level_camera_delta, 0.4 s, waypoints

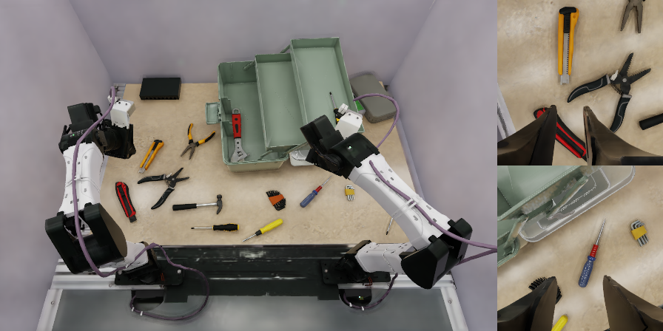R 221 742 433, 26 74 62, 89 7 -45, 44. L -366 788 495, 16 77 61, 97 0 -26, 28. Camera 972, 0 88 48, 100 0 0

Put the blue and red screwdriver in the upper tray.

R491609474498533494501 L500500500500500500501
